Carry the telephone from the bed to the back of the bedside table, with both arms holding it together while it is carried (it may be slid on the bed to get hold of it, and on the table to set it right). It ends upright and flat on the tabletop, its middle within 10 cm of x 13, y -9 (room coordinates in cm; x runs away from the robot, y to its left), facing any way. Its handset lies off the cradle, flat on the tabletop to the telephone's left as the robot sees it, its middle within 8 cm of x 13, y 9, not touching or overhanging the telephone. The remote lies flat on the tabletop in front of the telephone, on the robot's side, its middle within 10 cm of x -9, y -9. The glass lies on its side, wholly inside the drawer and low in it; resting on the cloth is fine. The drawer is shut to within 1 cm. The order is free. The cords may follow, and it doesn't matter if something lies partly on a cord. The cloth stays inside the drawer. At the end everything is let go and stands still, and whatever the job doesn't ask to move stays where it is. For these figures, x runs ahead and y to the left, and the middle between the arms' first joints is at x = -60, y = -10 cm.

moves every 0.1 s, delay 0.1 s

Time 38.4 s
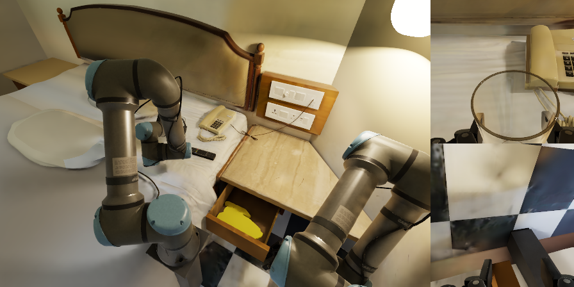C542 R558762334436577492472467410054 L453679483538550578590500456063

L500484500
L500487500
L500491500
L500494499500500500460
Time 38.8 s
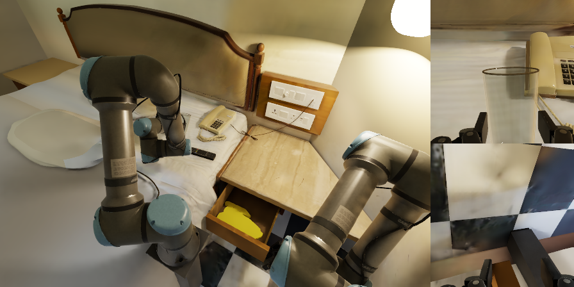C542 R558762334436577492472467410054 L453675483538550578590500456052

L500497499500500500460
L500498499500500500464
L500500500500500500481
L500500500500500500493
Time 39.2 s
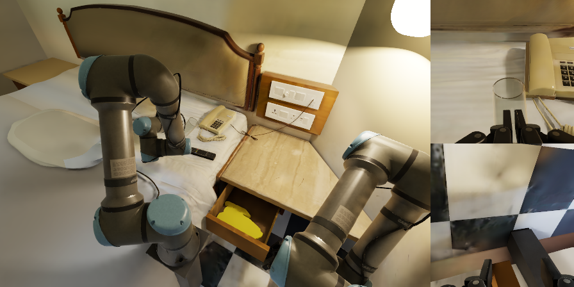C542 R558762334436577492472467410054 L453674483538550578590500456001

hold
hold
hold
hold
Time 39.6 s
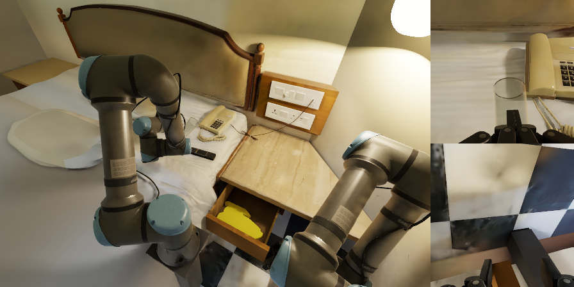C542 R558762334436577492472467410054 L453674483538550578590500456000

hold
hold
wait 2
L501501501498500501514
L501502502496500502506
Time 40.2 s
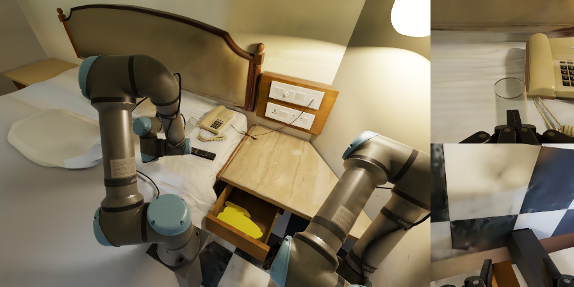C542 R558762334436577492472467410054 L453674483538551577590500456001

L502503505491500505518
L503503507488500506506
L505504509484500508524
L505505510482500509516
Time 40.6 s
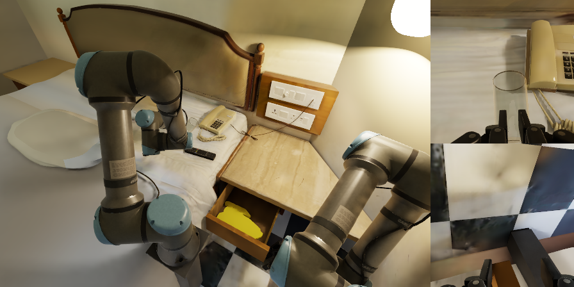C542 R558762334436577492472467410054 L454676484535562571590500456018

L506505510480500510523
L505505510480500510513
L504503507488500506512
L503503507489500506515
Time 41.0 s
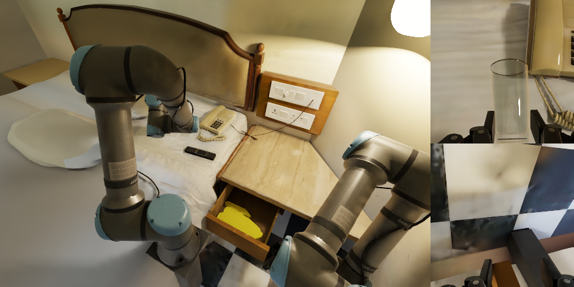C542 R558762334436577492472467410054 L456678488526581553590500457042

L503504506488500506512
L504503507487500507511
L503503506489500506512
L503503506489500505512
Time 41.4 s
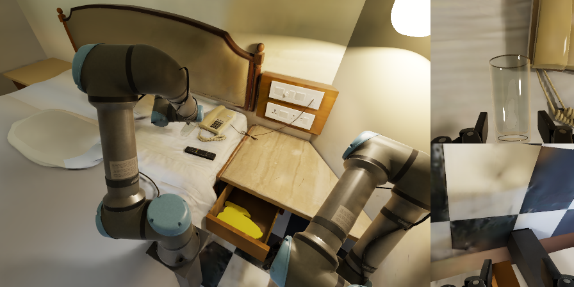C542 R558762334436577492472467410054 L457680490519590539590500457056

L503503506489500505512
L503504504491500504500
L503504504492500504513
L502504504492500504512
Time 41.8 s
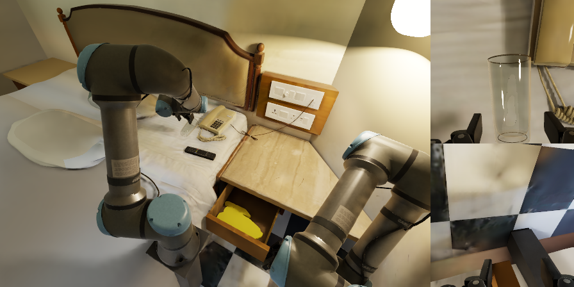C542 R558762334436577492472467410054 L458680492513595528590500457068

L502504504492500504511
L502504503492500504500
L502504503493500503500
L502503503494500503500
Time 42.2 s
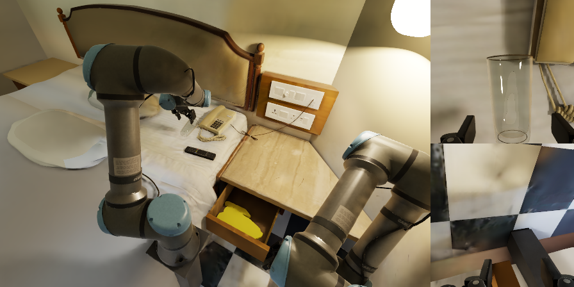C542 R558762334436577492472467410054 L459681493509598519590500457080

L501503503495500502508
L501503503495500502508
L501503502496500502508
L501503502496500502500
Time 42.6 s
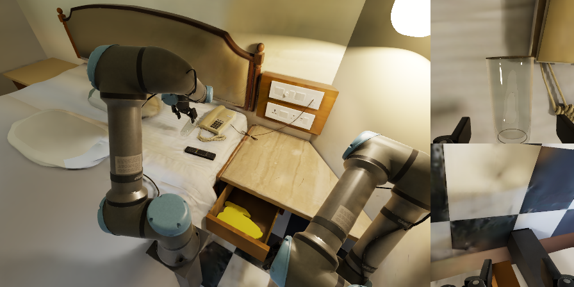C542 R558762334436577492472467410054 L459682494506599512590500457088

L501503502496500502500
L501503502495500502500
L502503502496500502500
L501503502496500502500
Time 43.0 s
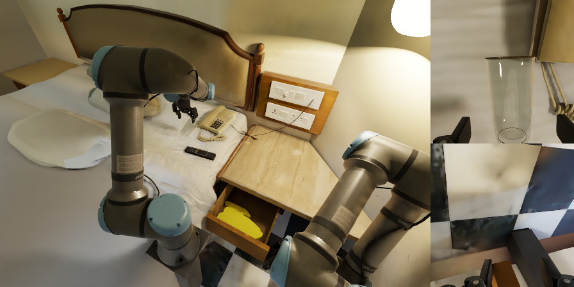C542 R558762334436577492472467410054 L460682494504600507590500457088

L501503502496500502500
L501503502496500502500
L502503502496500502500
L501503502496500502500
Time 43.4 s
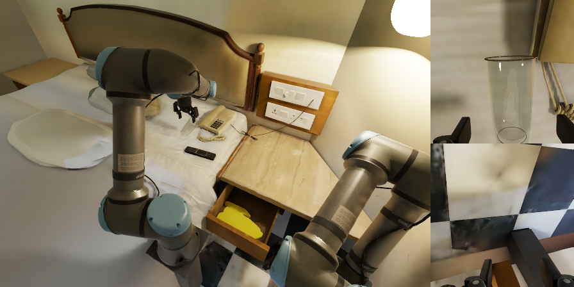C542 R558762334436577492472467410054 L460682495501600503590500457088

L501502501497500501500
hold
hold
hold
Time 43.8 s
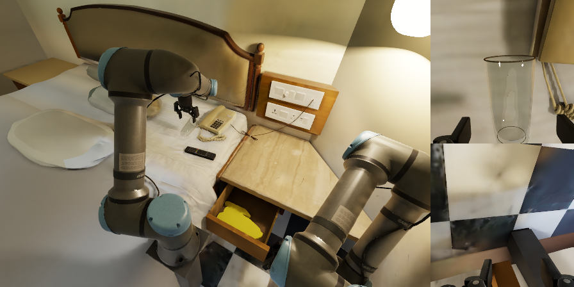C542 R558762334436577492472467410054 L460683495500600500590500457088

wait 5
L500502500
L500503500
L500507500
L500510500
L499514499
L499516499
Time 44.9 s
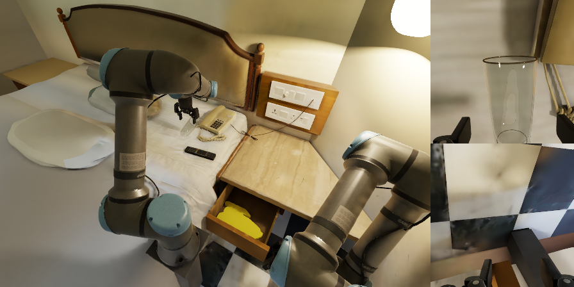C542 R558762334436577492472467410054 L460686496500600500590500457088

L499517499
L499517499
L499517499500500500495
L499517499500500500495
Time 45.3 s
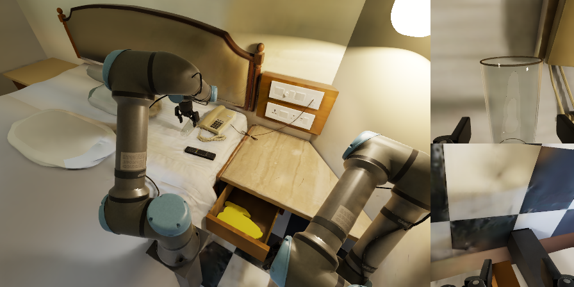C542 R558762334436577492472467410054 L460692495500600500590500457088

L499516499500500500495
L499515499
L500513499
L500511499
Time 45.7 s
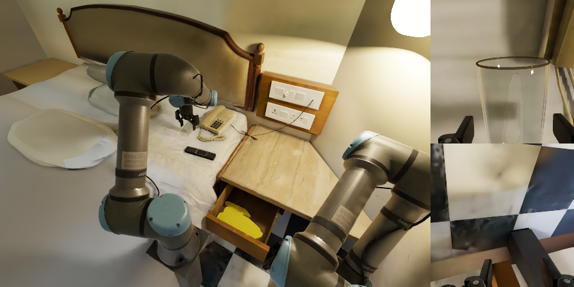C542 R558762334436577492472467410054 L460697495500600500590500457083

L500507499
L500505499
L500503499500500500460
L500502499500500500460
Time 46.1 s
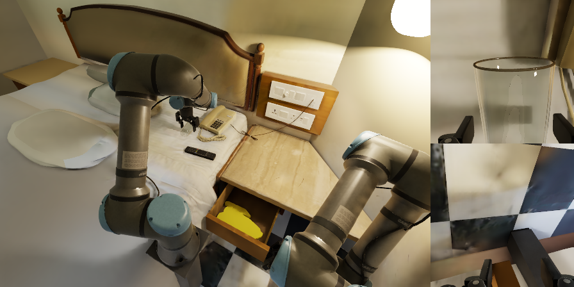C542 R558762334436577492472467410054 L460699495500600500590500457082

L500501499500500500460
L500501499500500500460
L499501499500500500460
L499500500500500500460
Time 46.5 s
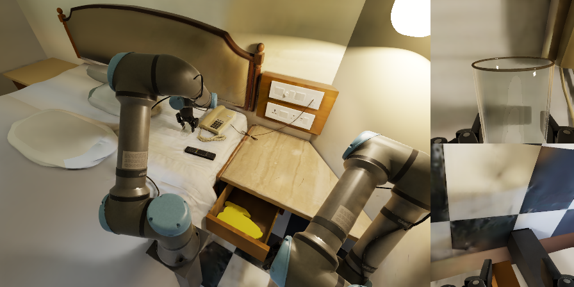C542 R558762334436577492472467410054 L460699495500600500590500457061

L500498499500500500460
L500496499
L500491499
L500487500
L500482501
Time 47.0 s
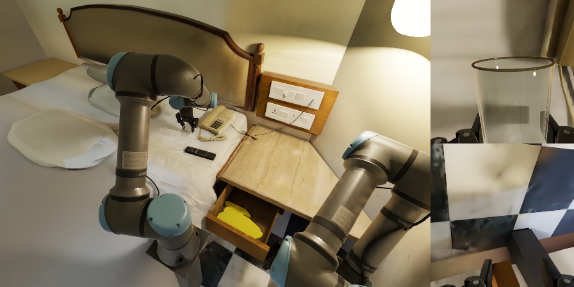C542 R558762334436577492472467410054 L460698495500600499590499457061

L500481502
L500480502
L500480502
L500481502
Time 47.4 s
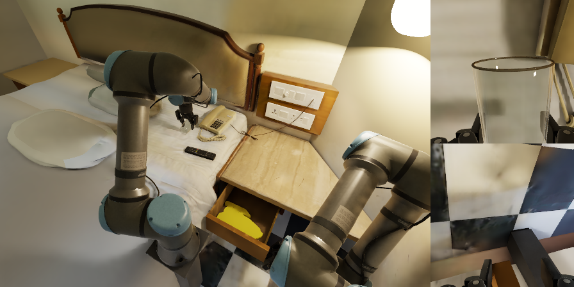C542 R558762334436577492472467410054 L460692495500600499590499457061

L500483502
L500487502
L500490502
L500493501
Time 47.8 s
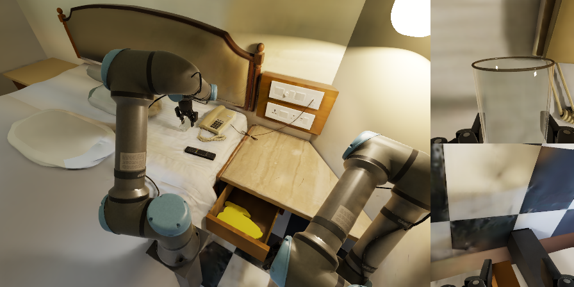C542 R558762334436577492472467410054 L460689495500600499590499457061

L500495501
L500496501
L500497501
L500497501
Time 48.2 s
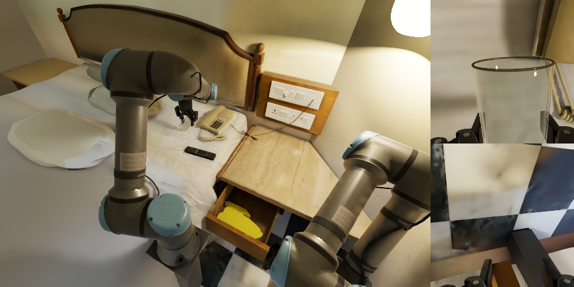C542 R558762334436577492472467410054 L460688495500600499590499457061

L500498501
hold
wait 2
L506497498
L524491491500504500490
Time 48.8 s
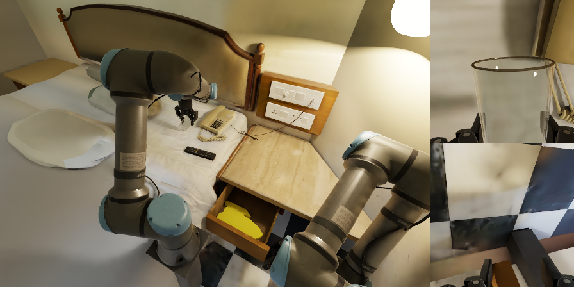C542 R558762334436577492472467410054 L460687495500600500590500457061

L550483479500510500490
L575476465500516501490
L592470449500521501490
L602467433500524500490
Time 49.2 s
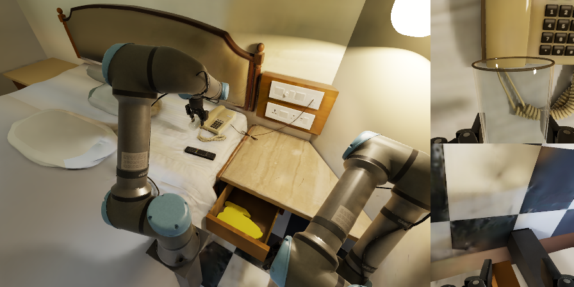C542 R558762334436577492472467410054 L480680487500600500583500445061

L604466415500527500490
L600468400500530500490
L588471388500532500490
L572477380499533500490
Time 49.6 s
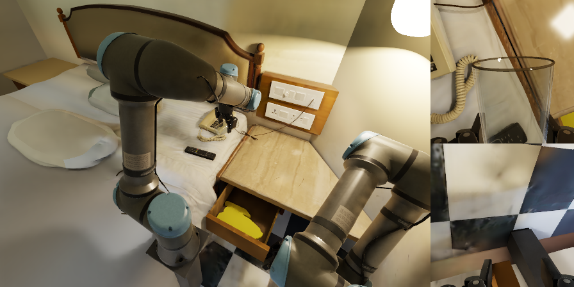C542 R558762334436577492472467410054 L518668455500600501559500419061

L555484377499533500490
L537491380500532501490
L520497388500531500490
L506503400500529500490
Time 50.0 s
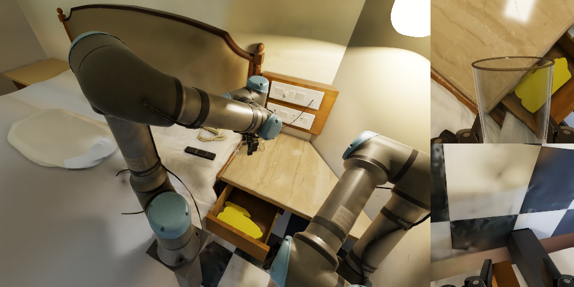C542 R558762334436577492472467410054 L538661405500600500516500401061

L497508414500527500490
L491511429500523501490
L488511445500519501490
L489510462500514501490
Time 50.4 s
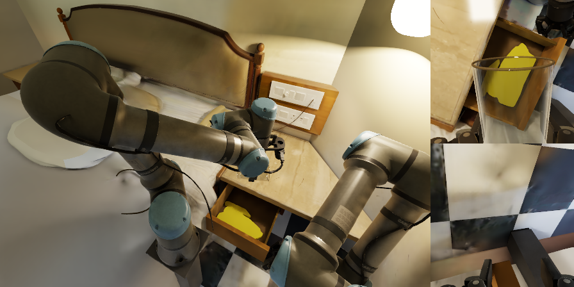C542 R558762334436577492472467410054 L536664378500600500485500401061

L492507478500509500490
L496504491500504500490
L498502498
hold
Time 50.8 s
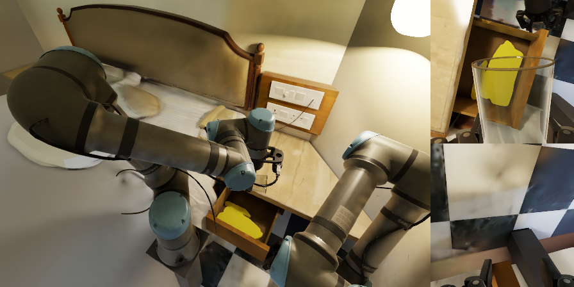C542 R558762334436577492472467410054 L534666372500600500478500403061

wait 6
L501502500
L505507501
L511514503500502500490
L516522504
L519530506500504500490
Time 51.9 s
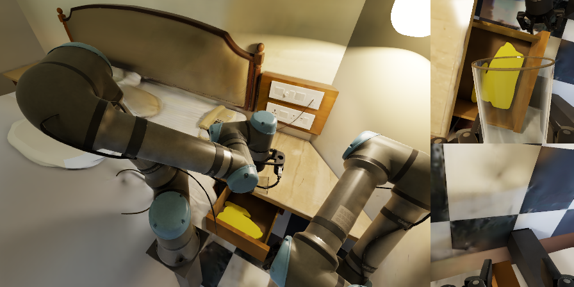C542 R558762334436577492472467410054 L538670373500600500476500403061

L521538507500504500490
L521545508500505501490
L520551508500505501490
L517556508500506500490
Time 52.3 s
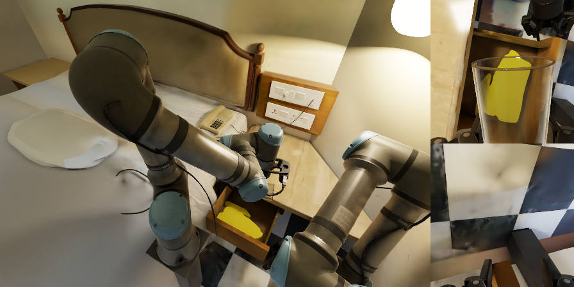C542 R558762334436577492472467410054 L545683375500600500471500404061

L513560508500506500490
L507562507500506500490
L501563506500506501490
L496563505500506500490
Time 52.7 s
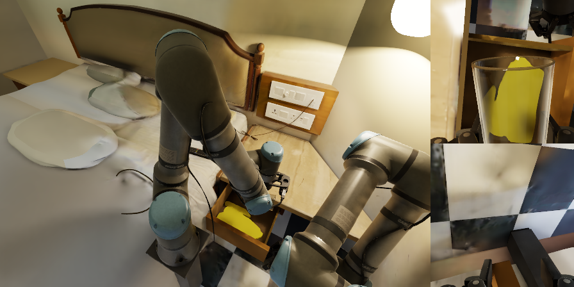C542 R558762334436577492472467410054 L549708378500600500462500407061

L491561504500506500490
L486557503500505500490
L482553502500505501490
L481547501500505501490
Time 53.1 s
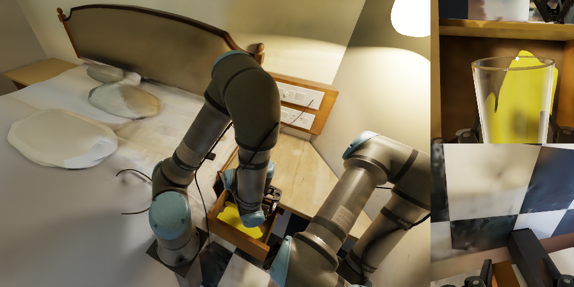C542 R558762334436577492472467410054 L545730379500600500456500410061

L480541500500505500490
L481534499500504500490
L482527499
L486519499500502500490
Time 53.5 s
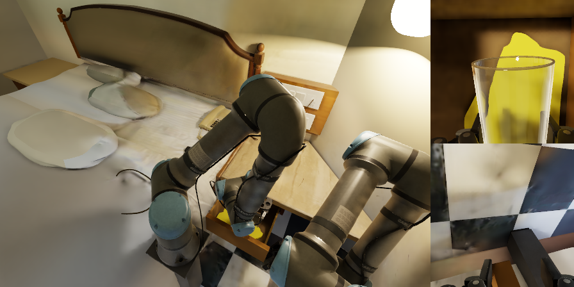C542 R558762334436577492472467410054 L539742379500600500451500413061

L491511499
L496505500
hold
hold
